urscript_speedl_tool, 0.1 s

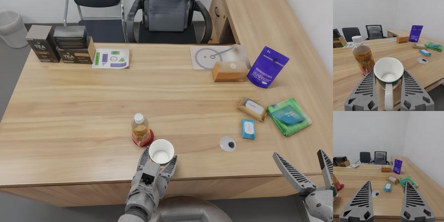R 400 527 181, -4 35 93, 100 -3 6, 119. L 19 687 227, 25 54 81, 96 -1 -29, 94. Camera 773, 5 86 51, 100 -6 0

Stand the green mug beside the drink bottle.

speedl(in_tool([0.000, 0.000, 0.000, 0.00, 0.00, 0.00]), a=5) # right
rq_move(2) # right
speedl(in_tool([0.068, 0.023, 0.117, 0.00, 0.00, 0.00]), a=5) # left
rq_move(144) # left
